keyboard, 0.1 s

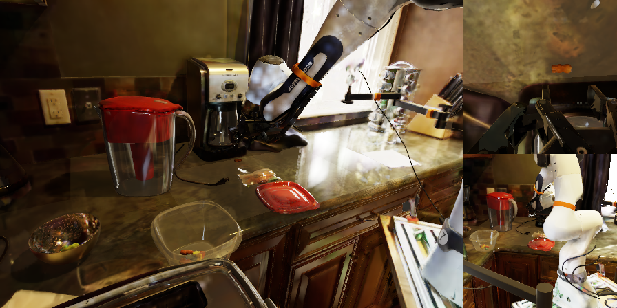R 50 338 903, -18 90 39, -91 0 -41, 48. Camera 409, 1 38 92, 100 -4 0

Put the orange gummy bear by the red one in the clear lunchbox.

> f2 w1 x1
